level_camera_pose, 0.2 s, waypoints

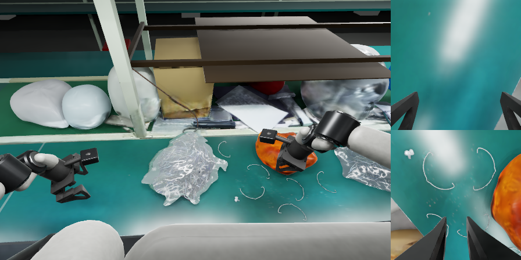R 274 523 351, -18 98 10, 49 0 87, 22. L -345 554 304, 28 95 14, 43 0 -90, 89. Base. Camera 672, 0 71 70, 100 0 0
R568631338482598510549500587022 L414638326528595514543500410089 B500500500

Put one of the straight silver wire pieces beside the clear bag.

R568631338482598510549500587023 B510499500
